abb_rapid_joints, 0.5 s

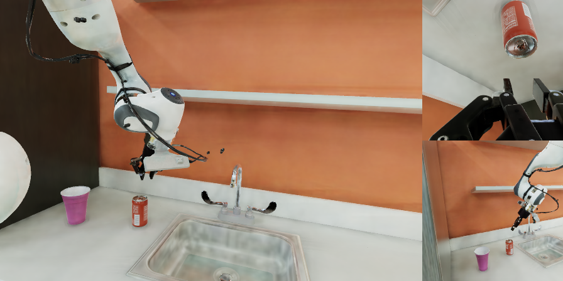R joints 23 7 -22 -135 65 149 -106, 574 62 197, 36 44 -82, -76 65 1, 31. Camera -95 -344 450, 96 25 -15, 26 -96 6
MoveAbsJ [23.1,7.1,-21.9,-134.5,65.4,149.3,-105.6], vmax, fine, tool0;
g_MoveTo 30.6;

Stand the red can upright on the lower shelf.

MoveAbsJ [23.6,7.7,-20.7,-140.0,78.2,154.9,-115.0], vmax, fine, tool0;
g_MoveTo 87.4;
